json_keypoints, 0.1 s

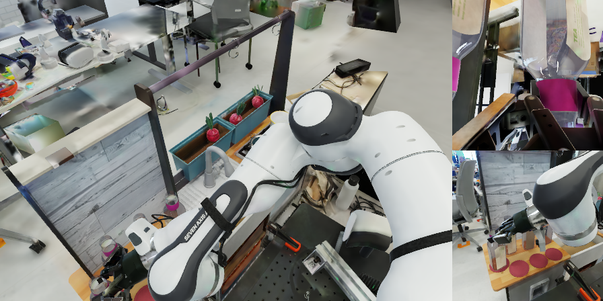R 562 310 171, 43 73 -53, -86 50 -2, 40. Camera 153 295 919, 48 -52 -71, -74 -68 0
{"arm": {"points": [509.6, 222.5, 235.3, 587.4, 294.7, 171.9, 535.8, 324.7, 170.8]}}

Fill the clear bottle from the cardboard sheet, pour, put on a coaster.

{"arm": {"points": [520.2, 215.4, 223.6, 583.4, 295.4, 159.5, 566.3, 306.2, 159.3]}}
